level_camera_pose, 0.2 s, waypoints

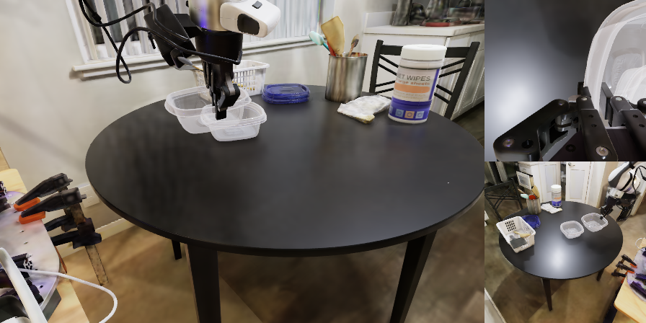R -51 169 538, -10 94 34, -38 -35 86, 14. Camera 311, -2 47 88, 100 4 0
R487542384490594534462465586014

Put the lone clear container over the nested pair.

R489542393488594532466466588000
